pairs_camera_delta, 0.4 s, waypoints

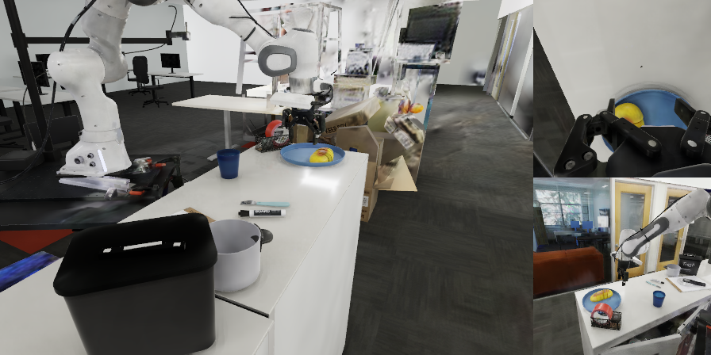R 122 -118 1090, 5 89 46, -81 -23 53, 84. Camera 409, 0 -92 -38

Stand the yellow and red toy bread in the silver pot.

position x=+107 y=-43 z=+132 rotation rx=-0.6 ry=-10.9 rz=-4.7
